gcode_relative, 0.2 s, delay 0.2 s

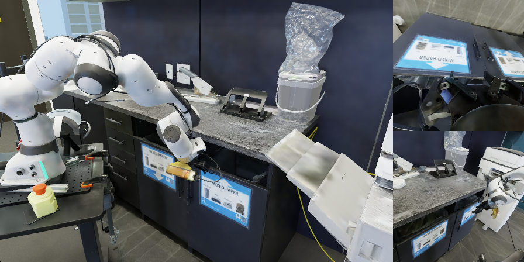R 625 -3 -159, 43 45 -79, -71 70 1, 88. Camera 315 -1036 493, 26 88 -39, 96 -28 0

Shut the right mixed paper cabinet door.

G91 G1 X0.4 Y0.6 Z-1.1
